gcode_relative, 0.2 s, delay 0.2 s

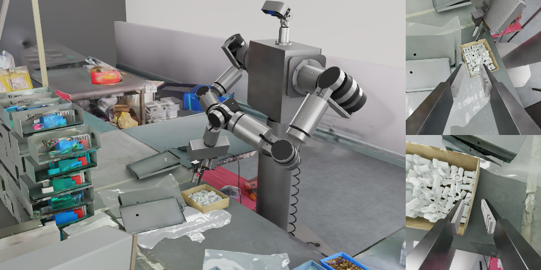R 379 -33 70, 37 18 -91, 45 -89 1, 24. L 406 143 226, -5 -55 -83, -100 6 3, 22. Camera 951 1612 924, -32 -88 -34, -94 35 0

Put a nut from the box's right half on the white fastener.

T1 G91 G1 X-0.8 Y2.1 Z1.1 A0.0 B0.0 C0.0 S24.4
T2 G91 G1 X0.0 Y0.0 Z0.0 A0.0 B0.0 C0.0 S22.2
